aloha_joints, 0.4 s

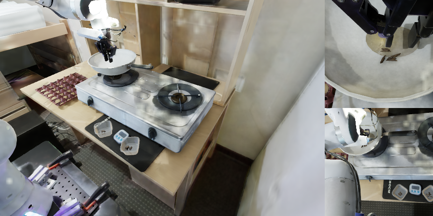R joints 43 29 -23 -90 13 118 10, 631 286 233, 1 3 -100, 9 -100 -2, 30. Camera 101 -466 624, 61 44 -65, 58 -81 -1
[0.743, 0.505, -0.396, -1.567, 0.229, 2.060, 0.182, 0.34]

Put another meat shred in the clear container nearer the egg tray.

[0.722, 0.691, -0.386, -1.402, 0.268, 2.043, 0.268, 0.33]
